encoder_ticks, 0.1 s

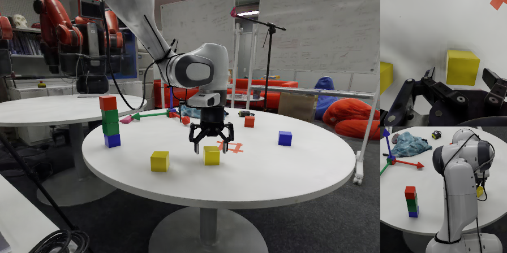R joints -3 40 -19 -103 16 139 107, 599 -234 34, -3 -2 -100, 67 -74 -1, 89. Camera 25 -567 324, 77 57 -28, 59 -81 1
2015,2500,1830,873,2233,3630,3266,89

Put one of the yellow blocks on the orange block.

2002,2505,1845,875,2256,3645,3258,89
